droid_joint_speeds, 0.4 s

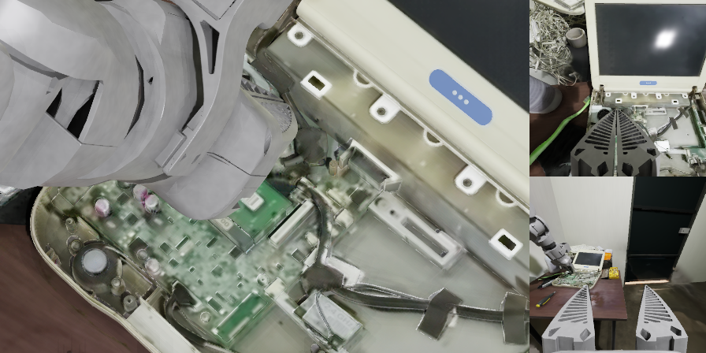R joints -143 4 9 -168 4 -24 7, 361 -263 213, 94 0 -34, 1 -100 3, 119. L joints -30 -25 -165 -48 154 27 3, 723 70 34, 46 -2 -89, -8 -100 -2, 0. Camera 447 -143 804, 30 23 -93, 60 -80 -1

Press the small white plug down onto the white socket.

[0.00, 0.00, 0.00, 0.00, 0.00, 0.00, 0.00, 0.01, 0.01, 0.00, 0.00, 0.02, 0.00, 0.01, 0.00, 1.00]
